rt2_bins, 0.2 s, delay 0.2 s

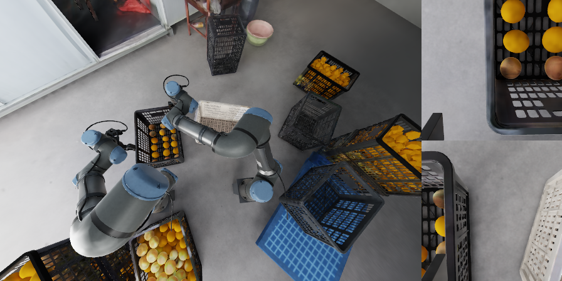R 645 132 452, 25 2 -97, 9 -100 0, 88. L 336 498 432, 5 0 -100, 10 -100 0, 87. Camera 73 5 1326, 31 -8 -95, -10 -99 6

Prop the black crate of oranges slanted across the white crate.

0 143 149 101 128 130 129 0 128 130 108 128 130 128 1
